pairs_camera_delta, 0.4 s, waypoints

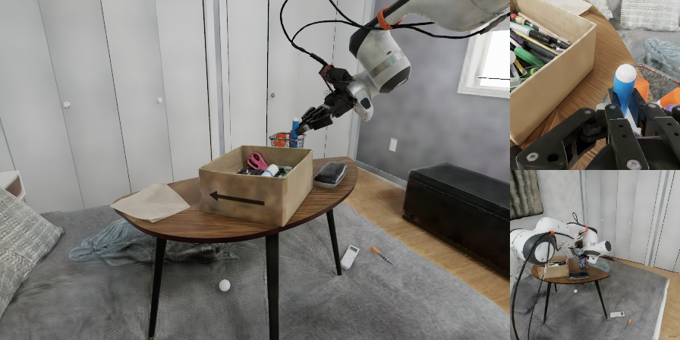R 128 -118 898, -83 56 2, -22 -36 91, 16. Camera 304, -3 -95 -31

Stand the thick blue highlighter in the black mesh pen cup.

position x=+0 y=+0 z=+0 grip=+23
